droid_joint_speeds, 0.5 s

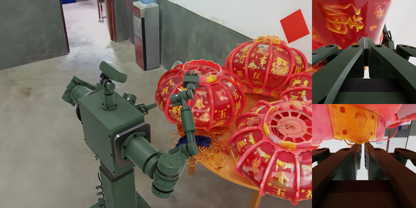R joints 164 -120 47 49 13 -36 23, 732 160 430, 71 70 -13, -70 71 0, 5. L joints -139 -119 -39 -86 145 -133 -125, 513 265 207, 77 -52 37, -37 12 92, 0. Torso joints 93. Base. Head 0 34. Camera -452 -985 1298, 51 65 -56, 79 -62 0

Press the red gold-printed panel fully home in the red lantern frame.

[0.00, 0.00, 0.00, 0.00, 0.00, 0.00, 0.00, 0.93, -0.03, -0.01, 0.01, 0.02, 0.02, 0.05, 0.00, 1.00, 0.000, 0.000, 0.000, 0.000, 0.00, 0.00]
